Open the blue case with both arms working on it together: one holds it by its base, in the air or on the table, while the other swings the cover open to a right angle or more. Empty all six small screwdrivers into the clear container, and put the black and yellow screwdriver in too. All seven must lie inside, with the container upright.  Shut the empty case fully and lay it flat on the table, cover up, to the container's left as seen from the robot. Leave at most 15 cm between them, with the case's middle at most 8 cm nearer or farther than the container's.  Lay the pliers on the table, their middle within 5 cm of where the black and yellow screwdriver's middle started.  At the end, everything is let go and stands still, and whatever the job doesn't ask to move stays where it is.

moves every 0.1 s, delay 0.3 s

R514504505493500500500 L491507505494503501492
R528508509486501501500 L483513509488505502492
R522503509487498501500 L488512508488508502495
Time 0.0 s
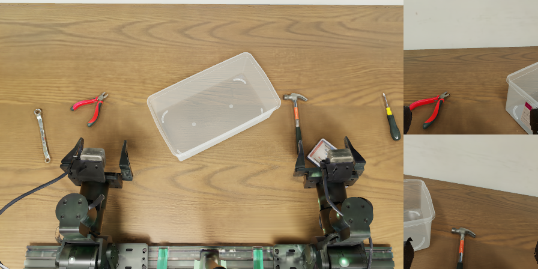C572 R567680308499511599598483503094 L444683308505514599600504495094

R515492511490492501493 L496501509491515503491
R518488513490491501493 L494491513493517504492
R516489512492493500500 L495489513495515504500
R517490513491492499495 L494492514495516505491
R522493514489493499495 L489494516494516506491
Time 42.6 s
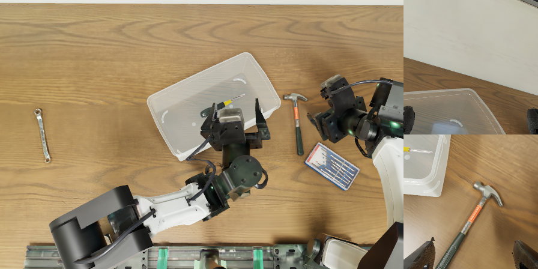C572 R571691331469577556585496553061 L517670327504504600595470498090

R488480538500520491500
R487480536500521491500
R484480533500521491500
R482479530501521491500
R481479528502521491500
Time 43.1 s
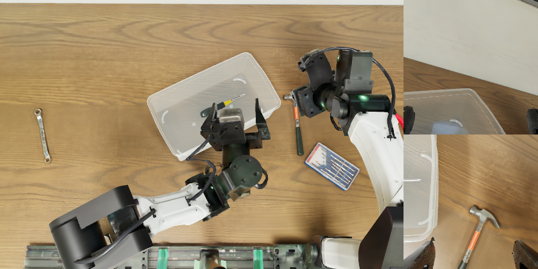C572 R560688345483582555590491542061 L517670327504504600595470498090

R479477524503521490500
R477477521503521490500
R475477519504520491500
R474477515505520491500
R474478511506520492500
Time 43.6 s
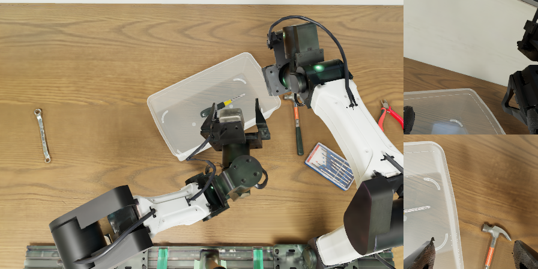C572 R546685353499586551594484529061 L517670327504504600595470498090

R475478509506519492500
R486479510507516494500
R490480510508514495500
R493481507508513495500
R490482506507511496500
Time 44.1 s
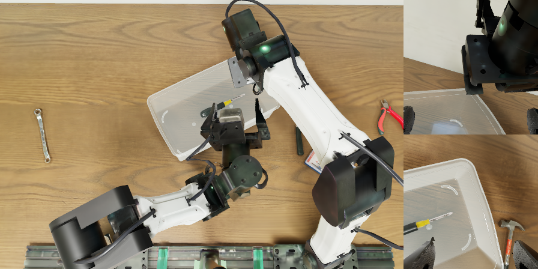C572 R530682355516588545596475516061 L517670327504504600595470498090

R490484505507509496500
R493485506507508497500
R496485507507507496500
R497486507506506496500
R497486506506506496500
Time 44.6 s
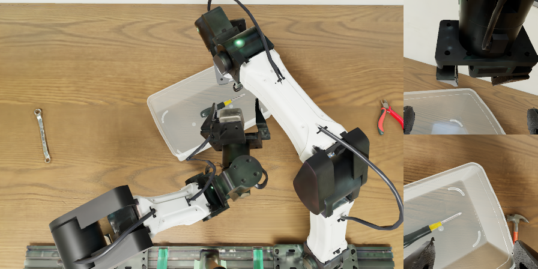C572 R524680354523587544596472506061 L517670327504504600595470498090

R497487505506505497500
R497486506506505497500
R500486506506504497500
R503487507507504497500
R505488507506503497500
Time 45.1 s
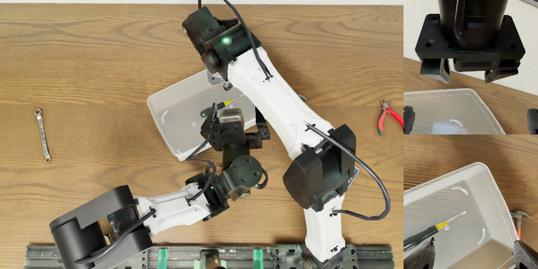C572 R521680354526586543595470503061 L517670327504504600595470498090

R505489506506503497500
R505489506506503497500
R504489506506502497500
R503490506505502497500
R502491505504501499500
